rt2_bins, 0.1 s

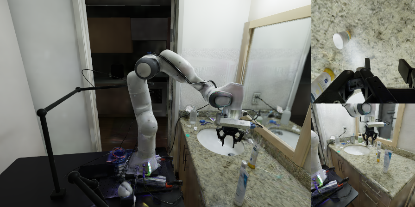R 446 -166 188, -1 -8 -100, -87 49 -3, 50. Camera -60 -880 704, 13 94 -33, 99 -13 0

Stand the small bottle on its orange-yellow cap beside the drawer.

0 135 122 124 130 128 140 112
